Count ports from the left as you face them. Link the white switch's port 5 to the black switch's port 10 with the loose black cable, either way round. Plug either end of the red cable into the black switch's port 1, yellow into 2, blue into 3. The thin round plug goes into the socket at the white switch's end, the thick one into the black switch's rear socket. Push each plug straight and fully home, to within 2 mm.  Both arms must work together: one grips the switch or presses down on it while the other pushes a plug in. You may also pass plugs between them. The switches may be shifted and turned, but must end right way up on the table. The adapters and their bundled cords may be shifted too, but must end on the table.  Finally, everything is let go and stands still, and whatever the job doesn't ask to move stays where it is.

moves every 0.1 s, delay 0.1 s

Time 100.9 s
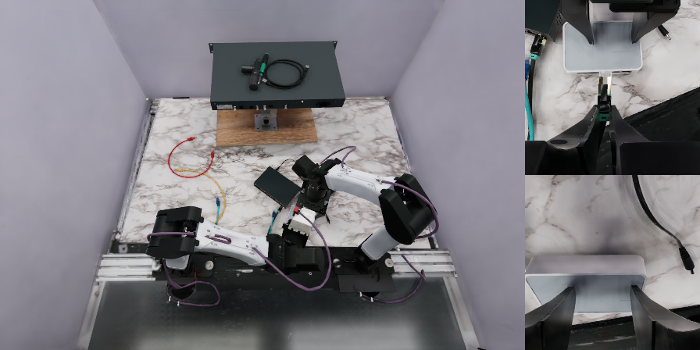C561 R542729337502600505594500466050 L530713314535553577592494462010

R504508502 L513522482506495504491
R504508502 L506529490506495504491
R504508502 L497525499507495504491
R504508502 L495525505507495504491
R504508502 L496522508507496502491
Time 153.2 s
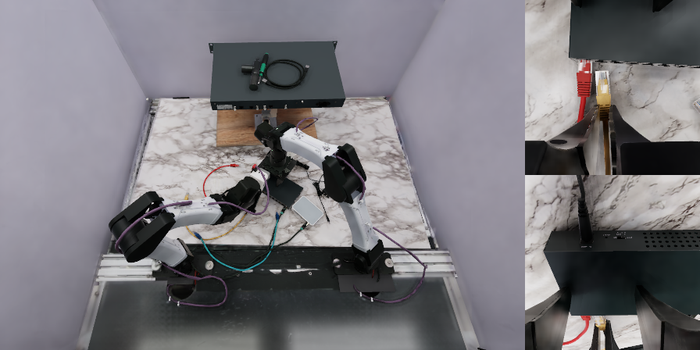C561 R510728371502600504582500442059 L493729352540566564585499448010

R509526493495500493500
R509526493495500493500
R509526493495500493500
R509526493495500493500
R510528492495500492500 L500501500500501499491
R511530492495500492500 L500501501
R513532491494500491500 L501501502500502499491
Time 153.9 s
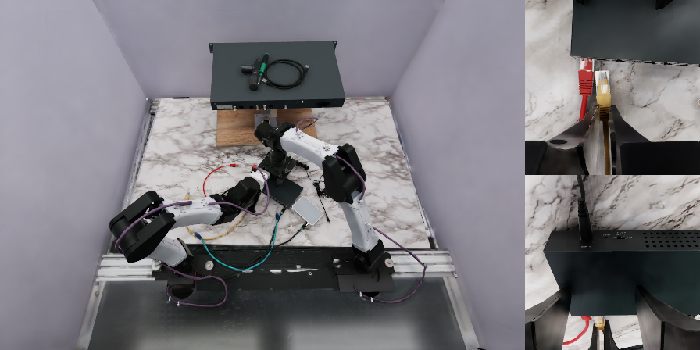C561 R510728371502600504582500442059 L492729352539567564585500448010

R514534491494500490500 L504500504500503499491
R515536491494500490500 L505499505500504499491
R516538490493500489500 L506500505500505498491
R517540490493500488500 L506500505500505499491
R518542489493500487500 L507500506501505499491
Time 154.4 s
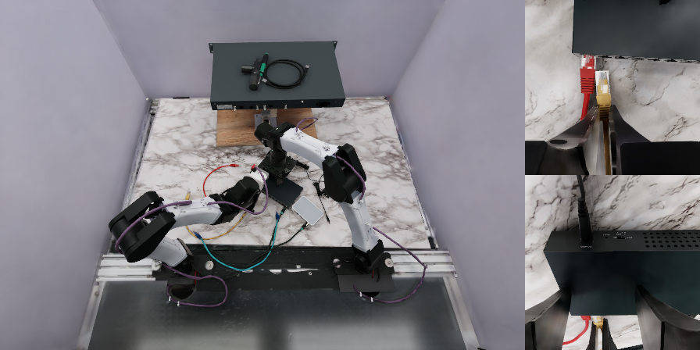C561 R510728371502600504582500442059 L492730352539567563585499447010

R518542489493500487500 L507500505501504499491
R518541489493500488500 L507500505501503499491
R518541489493500488500 L507499505501503499491
R518541489493500488500 L507499505501503499491
R518541489493500488500 L506498504501503498491
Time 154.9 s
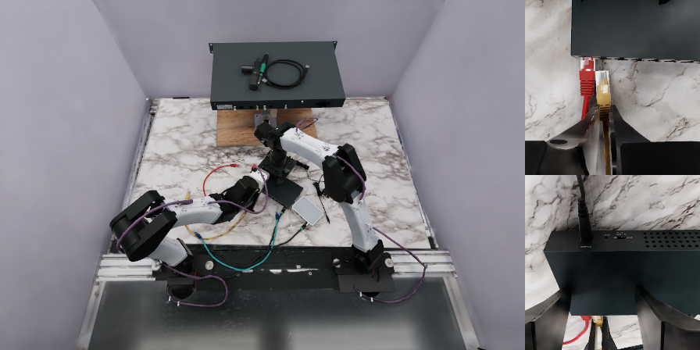C561 R510728371502600504582500442059 L492730353540568562584500446010

R518541489493500488500 L506496504
R518541489493500488500 L506495503
R518541489493500488500 L505496502
R518541489493500488500 L503497501
R518541489493500488500 L502498501
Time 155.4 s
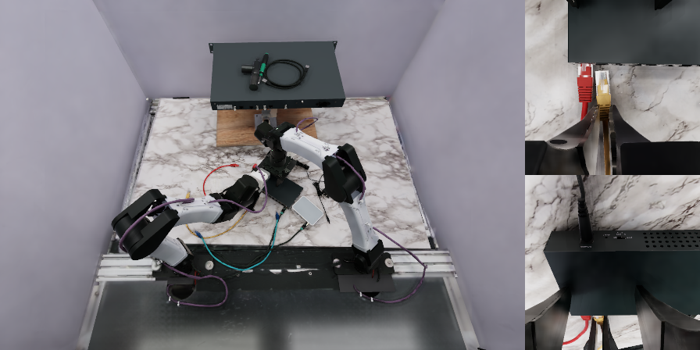C561 R510728371502600504582500442059 L493730353542567561583499444010

R518541489493500488500
R518541489493500488500
R518541489493500488500
R518541489493500488500
R518541489493500488500 L500500500
R518541489493500488500 L500500502
R518541489493500488500 L500500502
R518541489493500488500 L500501503
R518541489493500488500 L500501502
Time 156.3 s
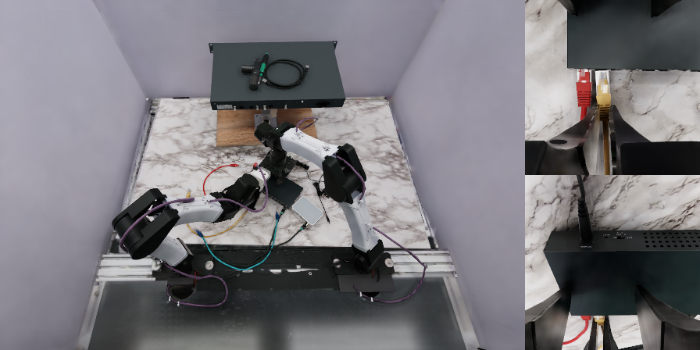C561 R510728371502600504582500442059 L494730354543566561583498444010

R518541489493500488500 L500501502
R518541489493500488500 L501500503
R518541489493500488500 L501499503
R518541489493500488500 L501499503
R518541489493500488500 L501499502
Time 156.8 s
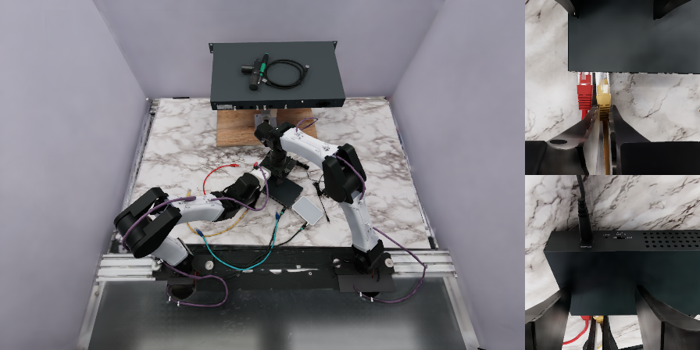C561 R510728371502600504582500442059 L494730355543567561583498444010

R518541489493500488500
R518541489493500488500
R518541489493500488500
R518541489493500488500
R518541489493500488500
R518541489493500488500
R517541488492500488500 L502496503501500499491
R517542487492500488500 L505494506502500497491
R516542486492500488500 L507491508503500496491
R515542485491499489500 L510489510504500495491
R514542484491499489500 L512486512506500494491
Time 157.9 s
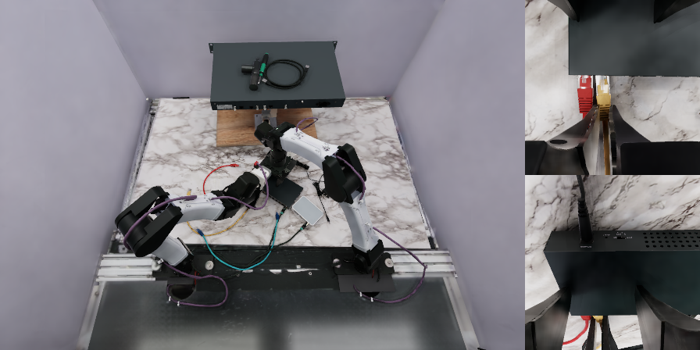C561 R510728371502600504582500442059 L494730355543567561583498444010

R513542483491499489500 L514484514507500493491
R513542483491499489500 L514484514507500493491
R513542483490499489500 L516482516508499492491
R512542482490499490500 L517480517508499491491
R512542482490499490500 L518479518509499491491
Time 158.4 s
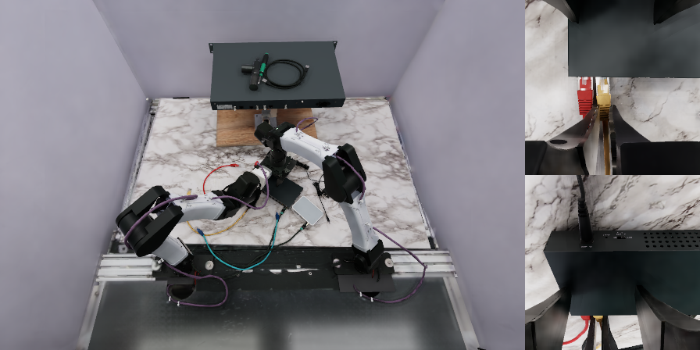C561 R510728371502600504582500442059 L495730356543567561582498443010

R511542481490499490500 L519477519509499490491
R510542480490499490500 L521475520510499489491
R509542480489499491500 L522474521510499488491
R510542480489499491500 L521474520510499488491
R510542480489499491500 L521474519510499488491
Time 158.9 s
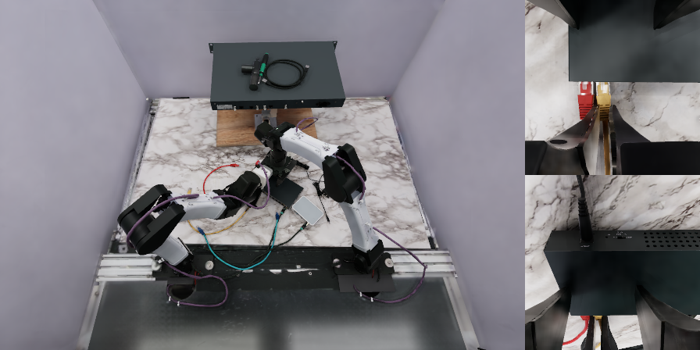C561 R510728371502600504582500442059 L495730357543566561582499443010

R509542480489499491500 L520474518509499488491
R509542480489499491500 L520474518509498488491
R510542480489499491500 L520474518509498488491
R509542480489499491500 L520474518509499488491
R509542480489499491500 L520474519509499488491
R509542480489499491500 L520474518509499488491
R509542480489499491500 L520474518509498488491
R509542480489499491500 L520473518509498488491
R510538483491499491500 L515480514507499491491
R510533487493499492500 L510487509505499494491
R510529491494500492500 L505493505502499497491
R510525494495500493500 L500500500500500500491
R510525494495500493500 L500500500500500500514
R510526494495500493500 L500499501500500500508
R510526494495500493500 L501499501500500499507
R510526494495500493500 L498500501
R510526494495500493500 L497503499
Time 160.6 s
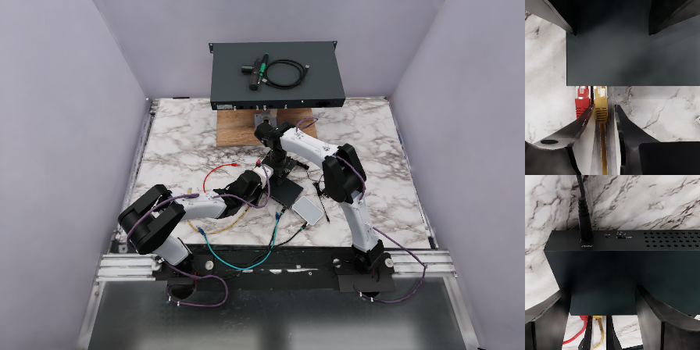C561 R510728371502600504582500442059 L496729357545566561582498442018

R510526494495500493500 L496503499
R510526494495500493500 L496504498
R510525494495500493500 L496504498
R510526494495500493500 L496504498
R510526494495500493500 L494495495
R510525494495500493500 L492485491
R510526494495500493500 L489472486
R510525494495500493500 L487461482499499502500
R510526494495500493500 L489466484
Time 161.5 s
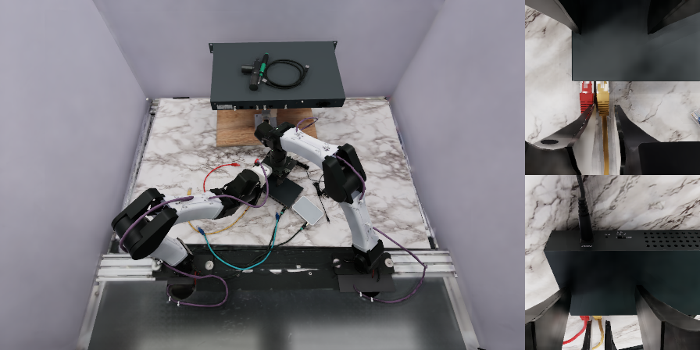C561 R510728371502600504582500442059 L495725356545565562582498442018

R510526494495500493500 L500478483500491502500
R510526494495500493500 L510492478501484502500
R510526494495500493500 L516499474502477501500
R510526494495500493500 L517497478504472499500
R510526494495500493500 L514494485506467498500
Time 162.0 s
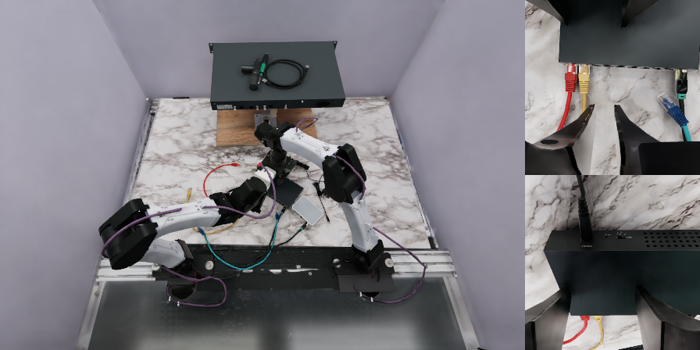C561 R510728371502600504582500442059 L499718348539563567586501449018

R510525494495500493500 L512492487508464497500
R510526494495500493500 L512495485509464497512
R510526494495500493500 L510499484509465497512
R510526494495500493500 L500500490508472498509
R510526494495500493500 L494504493507476500500
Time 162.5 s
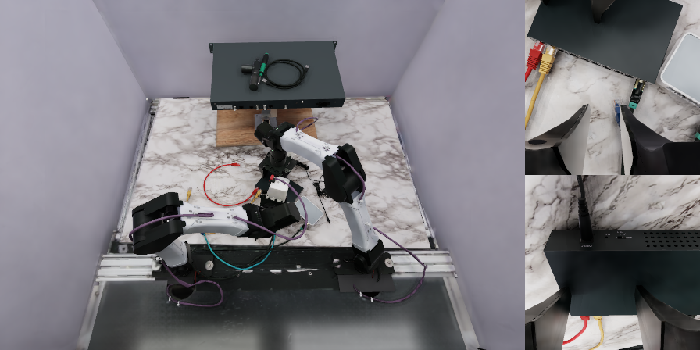C561 R510728371502600504582500442059 L511718339518558579597500478029

R510526494495500493500 L491504495507481500500
R510526494495500492500 L496505494507484501500
R510526494495500493500 L498505492506488502500
R510526494495500493500 L497503493506490502500
R510526494495500493500 L496500496506491502500
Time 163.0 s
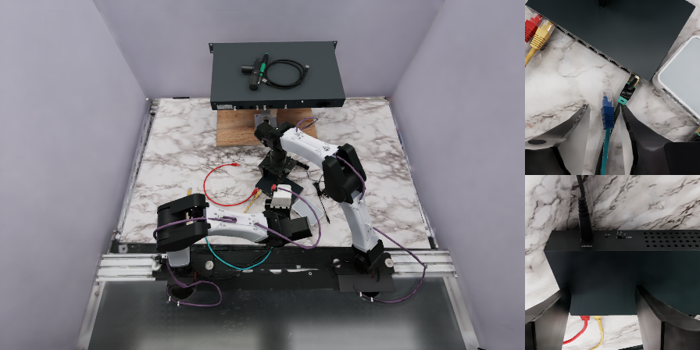C561 R510728371502600504582500442059 L513722336505556583600498496029

R510526494495500493500 L495499497506492502500
R510526494495500492500 L496499496506493503500
R510526494495500493500 L496500495506494503500
R510525494495500493500 L496499496506494504500
R510525494495500493500 L493497498506496504500
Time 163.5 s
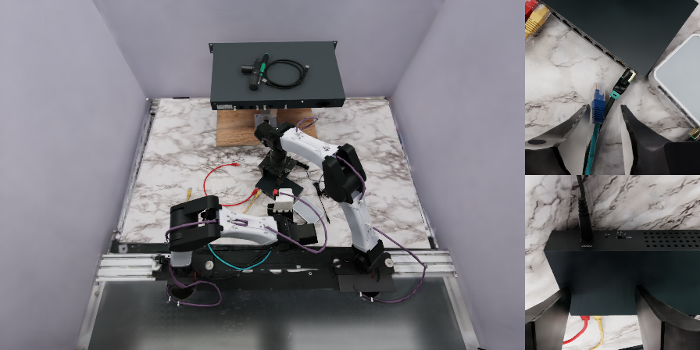C561 R510728371502600504582500442059 L515724335500554584600496503029

R510526494495500492500 L492494500506497504500
R510526494495500493500 L491493501505498504500
R510526494495500493500 L491493500505499505500
R510526494495500493500 L491493500505499505500
R510526494495500493500 L493493500505499505500
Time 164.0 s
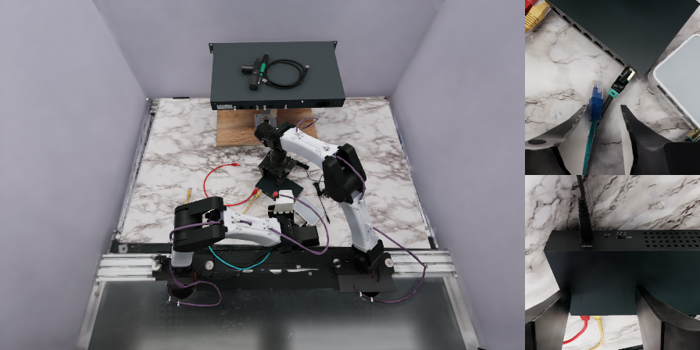C561 R510728371502600504582500442059 L515725334498553585600496505029

R510526494495500493500 L495495501503499503500
R510526494495500493500 L496497501502499502500
R510526494495500492500 L496501501
R510526494495500493500 L497502500
R510525494495500493500 L499502500
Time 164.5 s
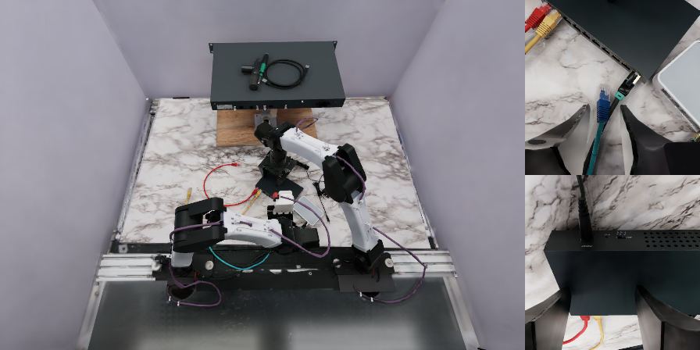C561 R510728371502600504582500442059 L514723334495550587600498506029

R510526494495500493500 L500502500
R510526494495500493500 L500502499
R510526494495500493500 L500502500
R510526494495500493500
R510526494495500493500
R510526494495500492500 L501502500493502505490
R510526494495500493500 L502503501488503509490
R510526494495500493500 L503504501482505513492
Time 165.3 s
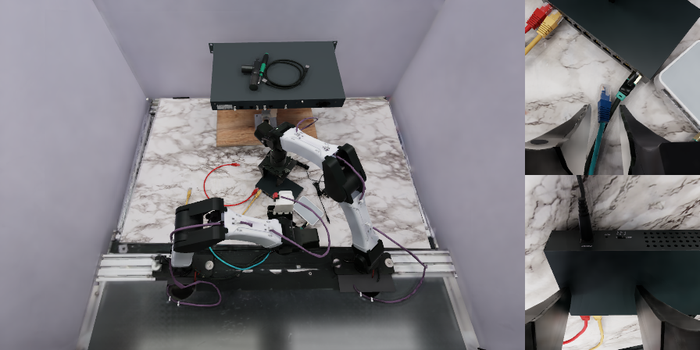C561 R510728371502600504582500442059 L514723334495550586600500506024

R510526494495500493500 L502506500478505515500
R510525494495500493500 L499508498475506517500
R510526494495500493500 L498510495474507518500
R510526494495500493500 L497510493473508519500
R510526494495500492500 L497509493473508519500
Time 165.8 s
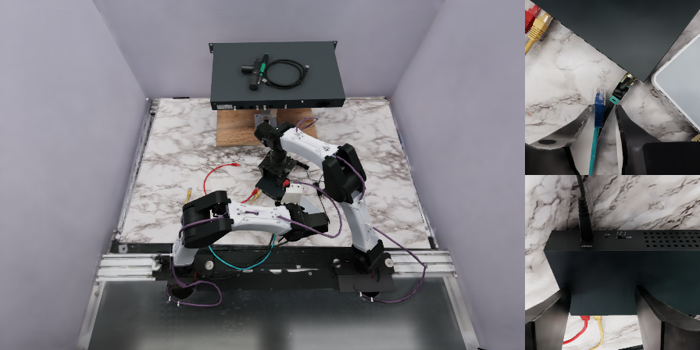C561 R510728371502600504582500442059 L516723337489565575599515501020

R510526494495500493500 L496507492478507514500
R510526494495500493500 L494505491484505510500
R510526494495500493500 L492504490489504506500
R510525494495500493500 L496502491492503503500
R510526494495500493500 L499501493493502501500
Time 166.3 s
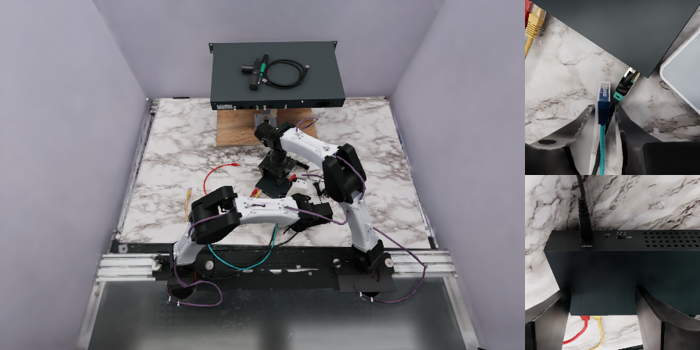C561 R510728371502600504582500442059 L515725337483575564596527494020

R510526494495500492500 L500501494494502501500
R510526494495500493500 L500500495495501500500
R510526494495500493500 L501499498
R510525494495500493500
R510526494495500492500 L501498501
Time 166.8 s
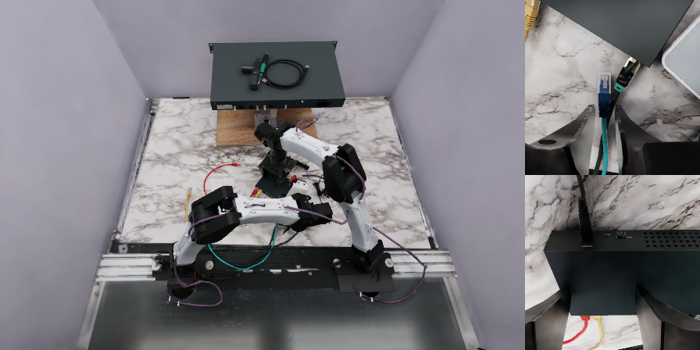C561 R510728371502600504582500442059 L515726335483578560595528490020

R510526494495500493500 L501498501
R510526494495500493500 L501498501
R510526494495500492500
R510526494495500493500
R510526494495500493500
R510526494495500493500 L499500500502500499500
R510526494495500493500 L498502499504501499500
R510526494495500493500 L497504498505501499500
R510526494495500493500 L496506498506501499500
R510526494495500492500 L496505499507501498500
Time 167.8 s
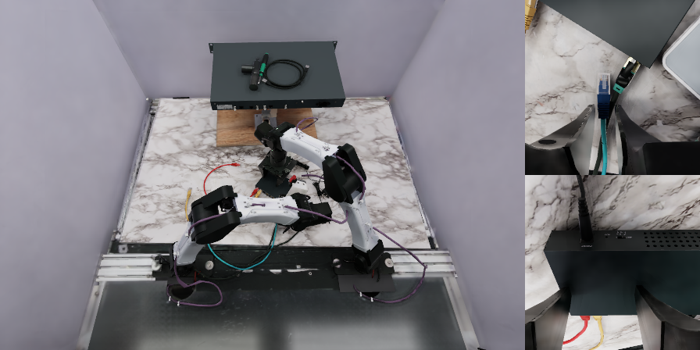C561 R510728371502600504582500442059 L514727335483578560595528490020

R510526494495500493500 L498502499508501497500
R510526494495500493500 L499499500508500496500
R510526494495500493500 L500496501507500496500
R510526494495500493500 L500494503506499496500
R510526494495500493500 L500494503506499497500
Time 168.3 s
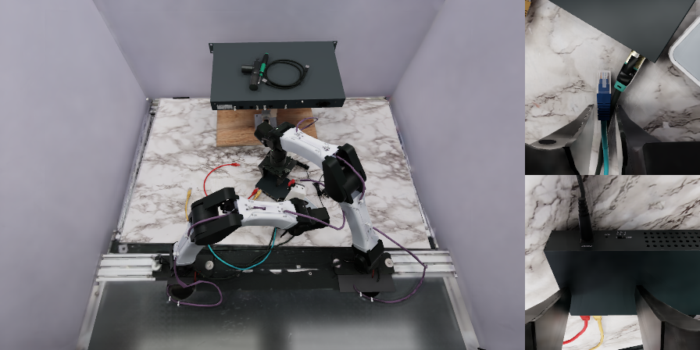C561 R510728371502600504582500442059 L514729334484577562595529489020

R510526494495500493500 L499494502506499497500
R510526494495500493500 L499494502506499497500
R510526494495500493500 L499495502505499498500
R510526494495500493500 L500496502503499499500
R510526494495500493500 L500498502
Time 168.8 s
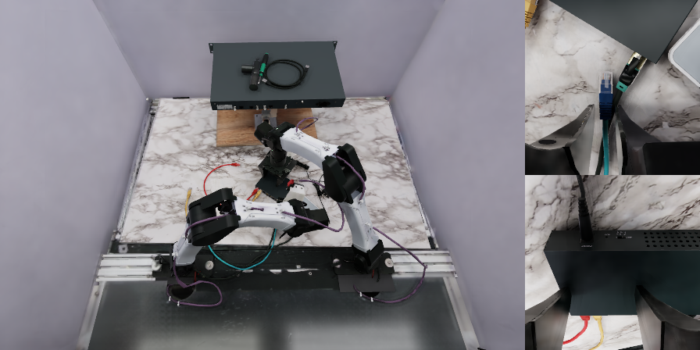C561 R510728371502600504582500442059 L514728334485575565596527491020

R510526494495500493500
R510526494495500493500
R510526494495500492500
R510526494495500493500
R510525494495500493500 L500502499
R510526494495500493500 L500502498
R510526494495500493500 L500503497
R510526494495500493500 L499503497
R510526494495500493500 L499503497
R510526494495500493500 L499503497
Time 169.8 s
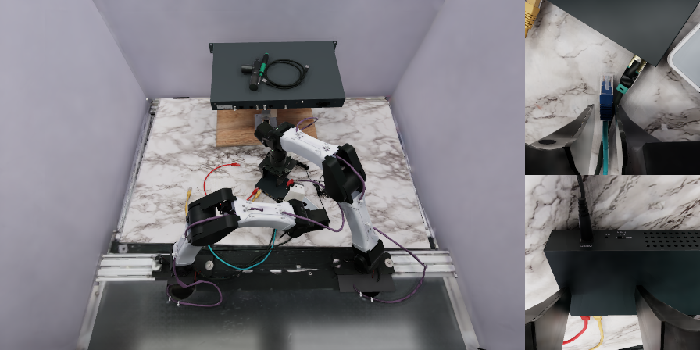C561 R510728371502600504582500442059 L514728334485574566596526492020

R510526494495500493500 L499503497499501501480
R510526494495500492500 L499503497499501501480
R510526494495500493500 L499503498499501501489
R510525494495500493500 L499503498499501501491
R510526494495500493500 L498503499499500501491
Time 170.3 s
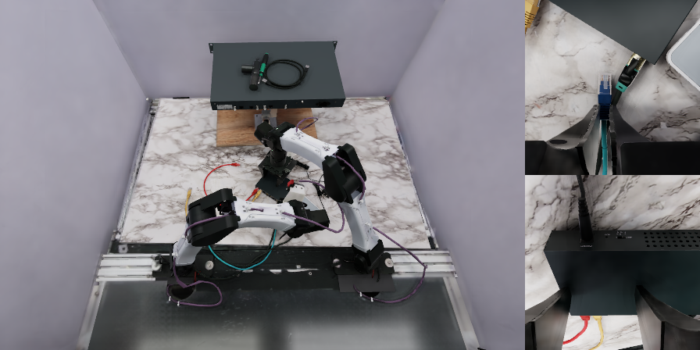C561 R510728371502600504582500442059 L514728334485574566596526492010

R510526494495500492500 L498503499499500501491
R510525494495500493500 L498494496502501500491
R510526494495500493500 L497485493505502500491
R510526494495500493500 L496477491508502500491
R510526494495500493500 L496468492510502499491
R510525494495500493500 L496472498509500498491
R510526494495500493500 L495479502506499499491
